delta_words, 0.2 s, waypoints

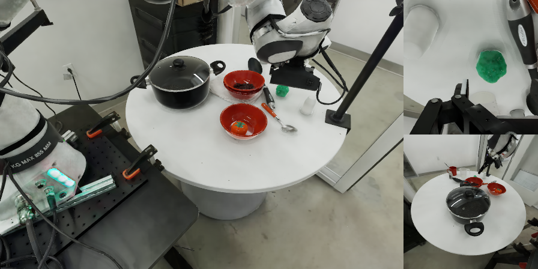R 305 474 669, 16 88 44, -94 0 35, 75. Camera 574, -2 76 66, 100 3 0

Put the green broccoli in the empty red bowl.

R right 1 down 7 away 4 tipaway 0
